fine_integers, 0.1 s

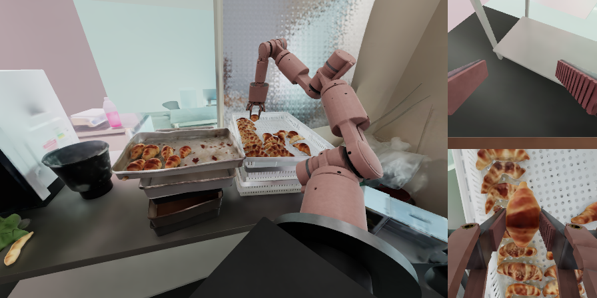R 518 -740 310, 24 -28 -93, -80 -60 -3, 38. L 571 467 -172, 73 4 -68, 3 -100 -1, 81. Base. Head -44 29. Camera 37 -34 567, 63 -61 -49, -70 -72 0
51801,-73989,30998,26320,-13325,5220,3769,57087,46667,-17232,-28544,-396,-12453,8126,0,0,0,-7718,4991

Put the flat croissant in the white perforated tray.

48541,-78952,29096,25442,-14580,4474,3628,57086,46668,-17233,-28549,-382,-12463,8126,0,0,-40,-7691,4970
